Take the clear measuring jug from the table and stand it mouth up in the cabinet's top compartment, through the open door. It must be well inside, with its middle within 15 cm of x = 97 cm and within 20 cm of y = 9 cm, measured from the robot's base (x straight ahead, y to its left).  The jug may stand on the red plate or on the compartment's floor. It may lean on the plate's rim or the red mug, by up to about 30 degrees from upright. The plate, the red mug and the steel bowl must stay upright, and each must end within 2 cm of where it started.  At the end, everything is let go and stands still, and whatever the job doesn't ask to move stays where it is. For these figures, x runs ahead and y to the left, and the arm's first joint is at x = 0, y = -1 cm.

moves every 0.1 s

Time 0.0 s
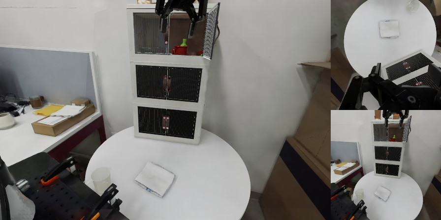C523 R503496375494599515417486555087e414424288

R493513502499503500500
R486526505498506500500
R487525505498506499500
R484530507498507498495
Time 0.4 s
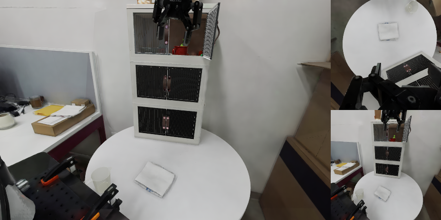C523 R499502376492599513419486558086e414424288

R482533506497509498495
R480536505497510497500
R478540505496511497500
R477541504496511497500
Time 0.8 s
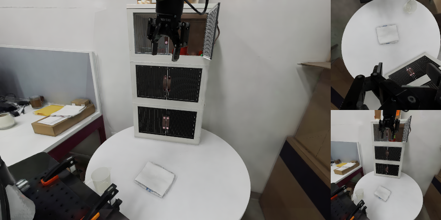C523 R493514378493599510425488565082e413424289

R477541503497511497500
R484528501498508497500
R485528501498508497493
R484530502497509497493
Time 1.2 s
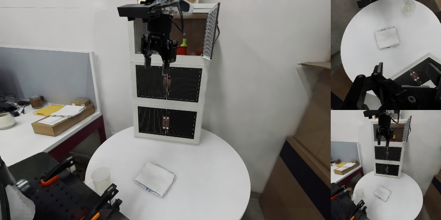C523 R487524379493599508430490571078e412424290

R481536504497510497495
R486528504497507497500
R485531504497507497500
R485533505497508497500
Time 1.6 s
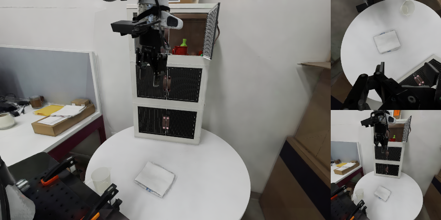C523 R482533380494600506436492576075e412424292

R482538506497510497500
R486530505497507498500
R485532506497507498494
R485533506497508498494
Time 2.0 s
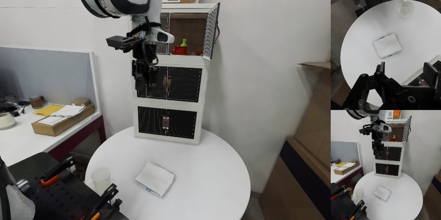C523 R476543382494600503441494581071e414424295

R481538507497509498495
R485530506498507498500
R484532506498507499500
R484534507498508499500
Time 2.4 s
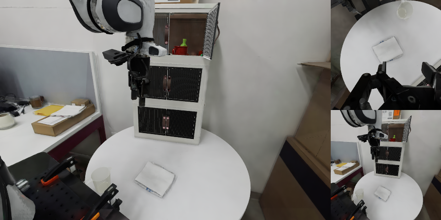C523 R471553383494600500447497585069e416424300

R480539508497510499500
R484530507498508499500
R482532508498507499494
R482534508498508500494
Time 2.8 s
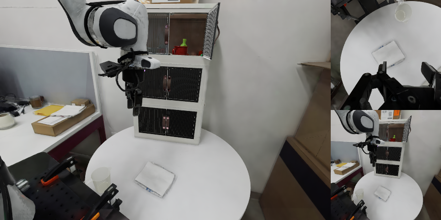C523 R466561384494600498452499588067e418424305

R478539508498509500500
R483531507499507500500
R481533507499507500500
R480535507499508500500
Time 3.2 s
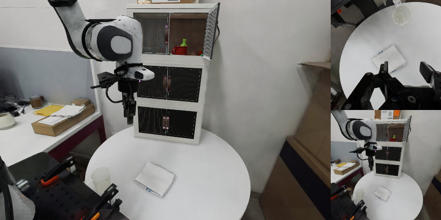C523 R461571384494600495458502591062e422426312

R476539508499510501500
R481531507499508501500
R480533507499508501495
R479535507499508501495
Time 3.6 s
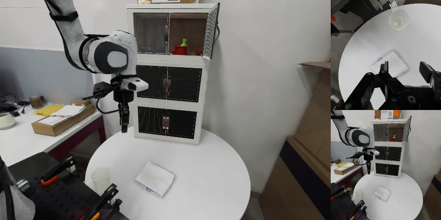C523 R455581385493600493464503593061e425428320

R475539508499509501500
R480531507500507501500
R479533507500507501500
R479535507500508501500
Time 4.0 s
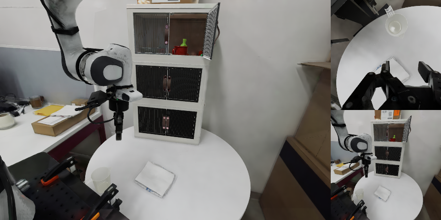C523 R448591386491599492469505595057e428432329

R476539508499509501500
R481531507499507500500
R480533508499507500495
R479536509499507501495
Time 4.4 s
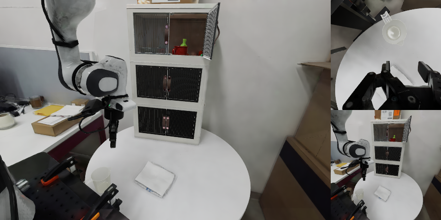C523 R443600385490599491474506596056e430437337

R476540510499508501500
R481532509500507501500
R482533509500507501500
R483531509500507501500
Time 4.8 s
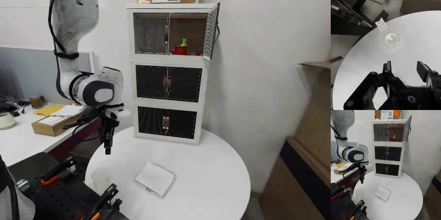C523 R436610386488599490479507598052e431444346

R483530509500507500500
R484528509500506500500
R487522508500505500500
R489518508500505500500
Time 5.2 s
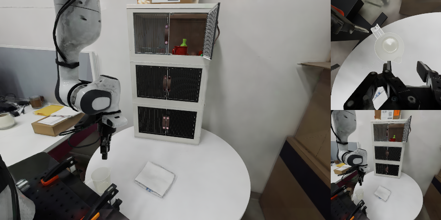C523 R432617386487599490482508598052e432449352

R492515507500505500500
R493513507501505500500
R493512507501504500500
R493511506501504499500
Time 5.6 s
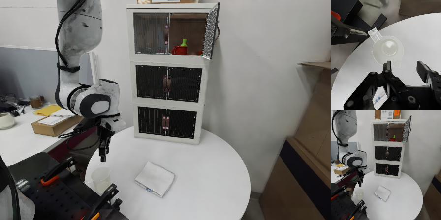C523 R430621387486598489485509598052e433452355

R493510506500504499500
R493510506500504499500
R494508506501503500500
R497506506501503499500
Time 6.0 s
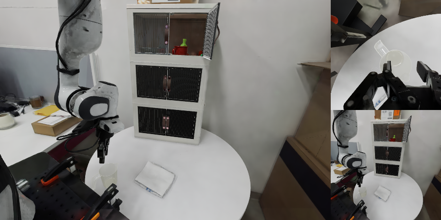C523 R428623387486598489486509599052e433454357

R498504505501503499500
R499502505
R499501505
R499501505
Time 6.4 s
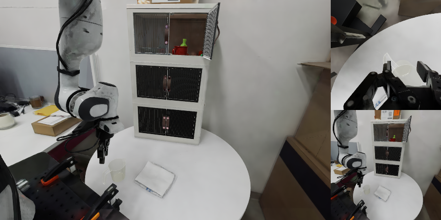C523 R428623387486598489487509599052e433455357

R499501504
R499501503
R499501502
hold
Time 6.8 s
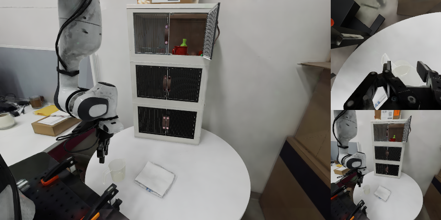C523 R428624388486599490489508599052e432455358

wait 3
R504500504500495499500
R507501509500491497500
R511503516501485495500
R514504520501480494500
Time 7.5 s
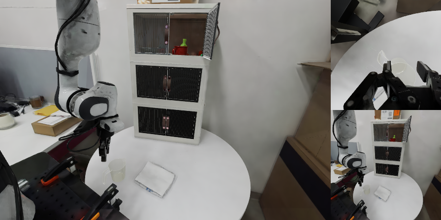C523 R429624392490599491483507598052e429456359

R516506522501476493500
R518507522501475493500
R519517520500475493500
R518524517500478494500
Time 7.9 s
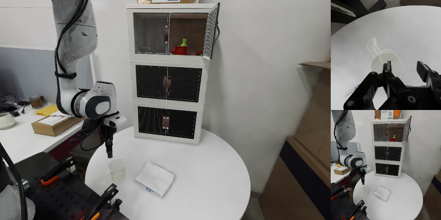C523 R433626399498600492464507593052e424459363

R515524511500483495500
R512527506500488497500
R510526501500492498500
R508524500499494498500
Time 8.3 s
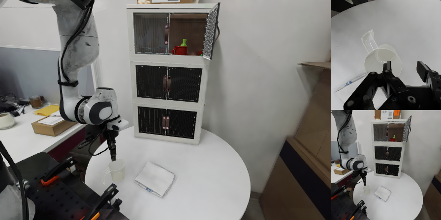C523 R434633401502600493457507590052e422465367

R508521499499494499500
R507517500499495499500
R507514500500495499500
R507512500500495499500
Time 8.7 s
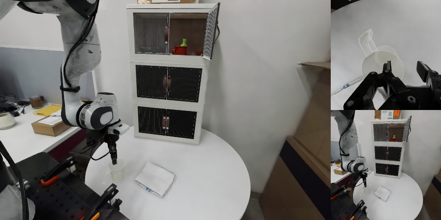C523 R435638401502600492456508589052e422470369

R506511499500496499500
R506511499500496500500
R506509499500496500500
R506506499500496500500
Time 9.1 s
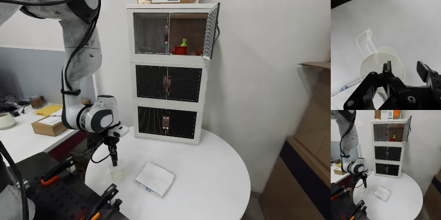C523 R435640401503600492456508589052e423473371

R505503499499496500500
R505501500499496500500
R505500500499496500500
R505500499499496500500
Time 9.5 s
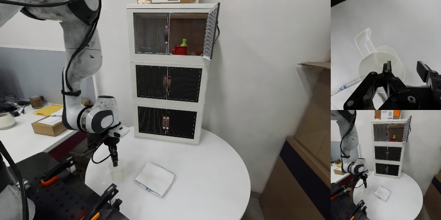C523 R435641401503600493455508589052e423473371

R505500498499497500500
R503500497
R502500498
hold
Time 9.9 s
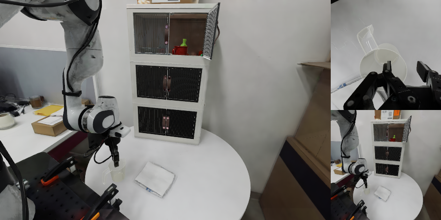C523 R437641401504600493453508588052e423473371

hold
hold
hold
hold
hold
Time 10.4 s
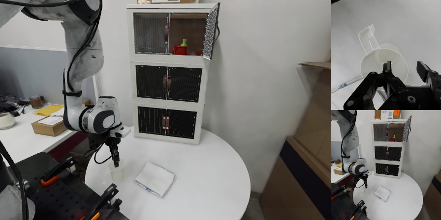C523 R437641400503600492453509588052e423473371

hold
hold
R499499500500500500460
R499499500500500500460
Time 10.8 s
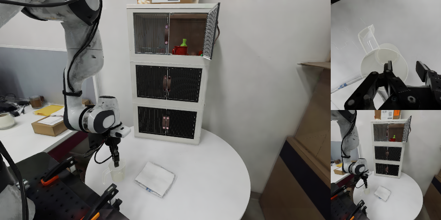C523 R437641400503600492453509588044e423473371

R499499500500500500460
R499500500500500500461
R499499500500500500471
R499499500500500500480
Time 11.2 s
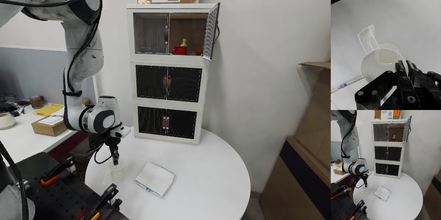C523 R437641400503600492453509588007e423473371

R499500500500500500490
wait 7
R499488505500502500497
R500477509500504500497
R502471522500510500497
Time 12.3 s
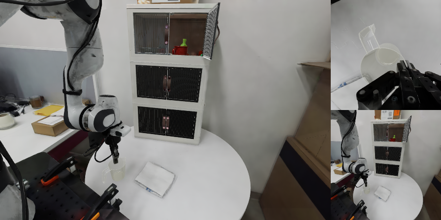C523 R437639402503600492453509588004e423472370

R504468533500517500497
R506476542500522500497
R507485547500525499497
R509494548500527499497
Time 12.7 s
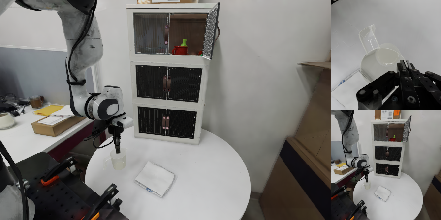C523 R437632413500600492470508595004e422468369

R510500549500527499497
R510505550500528499497
R511509551499528498497
R512511551499528498497
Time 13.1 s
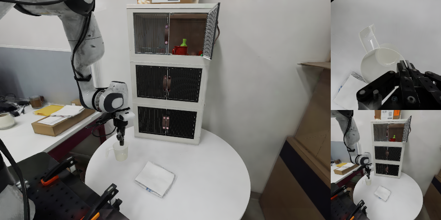C523 R439630427498600492495508600004e420471370

R511512551499527498497
R509511539500520499497
R509512536500518499497
R509513531500516499497
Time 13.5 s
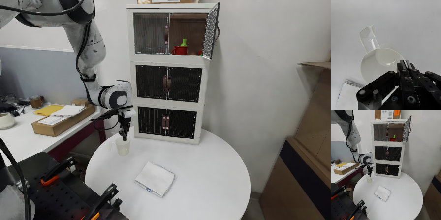C523 R440631437497600492513509599004e418477373

R508512528500515499497
R507515524500512498497
R505517519500509498497
R505518515500507499497
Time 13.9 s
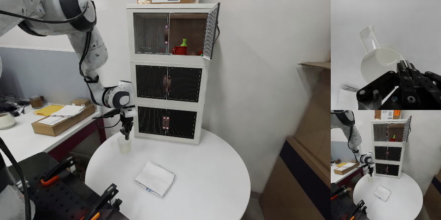C523 R442633444496600492523509597004e417482375

R504518512500506499497
R505514510500505499497
R505513508500505499497
R504512507500504499497
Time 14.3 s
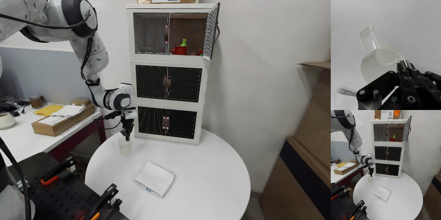C523 R442637446496600492525509596004e417486376

R504513507500504499497
R504513507500504499497
R504511506500504499497
R504508505500503499497
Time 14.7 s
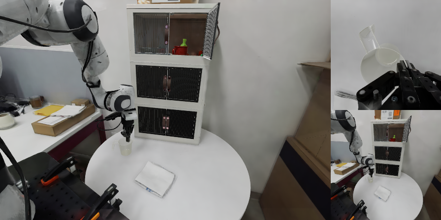C523 R442639447496600492526509596004e417489376

R504506504500503499497
R503504503
R503504503500503499497
R503504502500503499497
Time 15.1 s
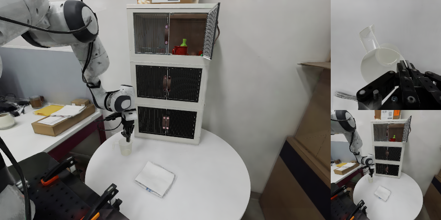C523 R442640447496600492527509596004e417490377

R503504502
R502503501
R501502501
hold
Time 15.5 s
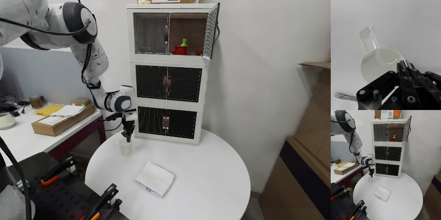C523 R443641448497600492529509595004e416491377

hold
hold
hold
R500500500500500500540
R500500500500500500540
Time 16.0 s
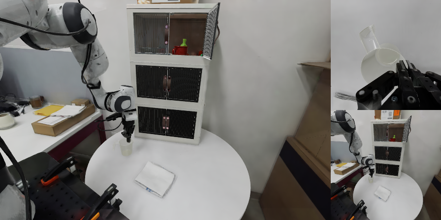C523 R443641448497600492529509595006e416491377

R500500500500500500540
R500500500500500501532
R500499500501500501523
R500499500501500501514
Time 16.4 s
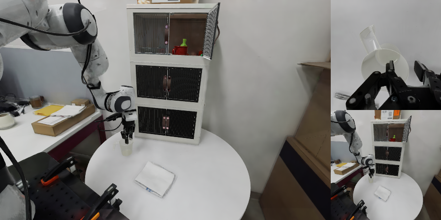C523 R443641448497600492529509595046e416491377

R500499500501500500505
hold
hold
hold
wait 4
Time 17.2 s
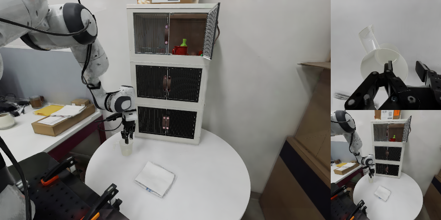C523 R443641448497600492529508595048e416491377

R500484500500498499500
R500470500499497498500
R496452499498495494500
R493438496497492489500
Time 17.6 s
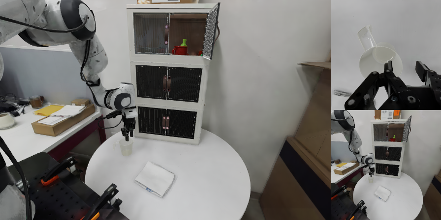C523 R443635450499600494528506596048e414487376

R482448488495488483505
R472462479494487479505
R466480473494487477507
R467491472495487475500
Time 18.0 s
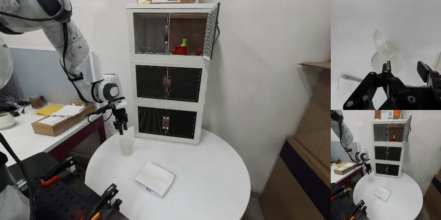C523 R434625447517598492516506599055e398479373

R471495475498486474506
R475496480500486474500
R477497483502486473508
R480497487503486474500
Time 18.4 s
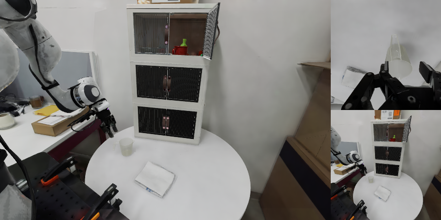C523 R423625440539592494504505600063e377480366

R488497493503489479500
R490497496503490481500
R494496499503491484500
R495495501504492485500
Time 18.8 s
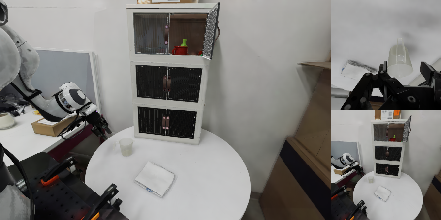C523 R418625437552586499496504600065e364485360

R495495502504493486500
R495495502504493487506
R496495503503494488506
R496495503503494489500
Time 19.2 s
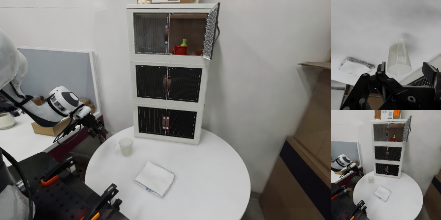C523 R414625435560580504490503599071e356489354

R497494503503495490500
R497494503503495490500
R498493504503496491500
R500493505503497493500
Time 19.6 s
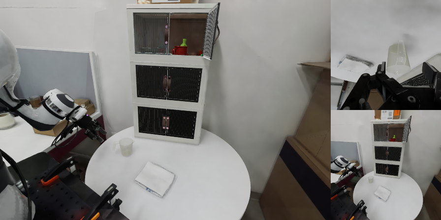C523 R412626434563577507487502599071e352492351

R502493506502498494500
R504493506502498495500
R504493506501498495500
R503493506501498495500
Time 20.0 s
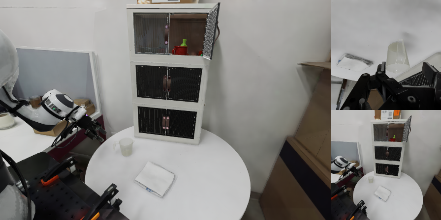C523 R413625435565576508486501599071e351492350

R502494505501499496500
R500497503
hold
hold
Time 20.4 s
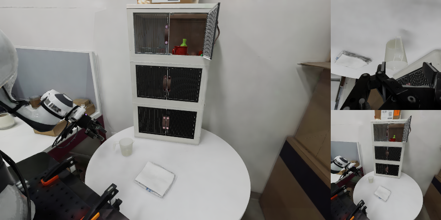C523 R413624435567574510485500599071e350493350

hold
hold
hold
hold
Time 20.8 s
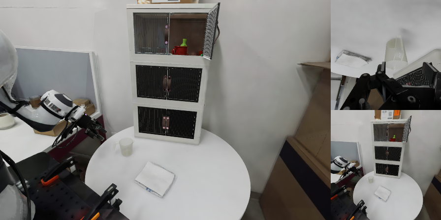C523 R413624436567573509485501599071e350493349

hold
hold
hold
R510512502
R518521503
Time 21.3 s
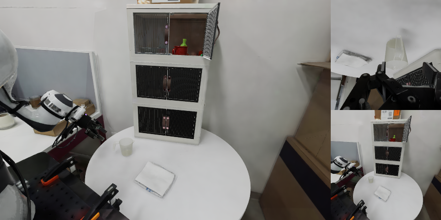C523 R414624436568573509486501599071e350494350

R519523504
R519527505
R515527506
R511526507501499503500
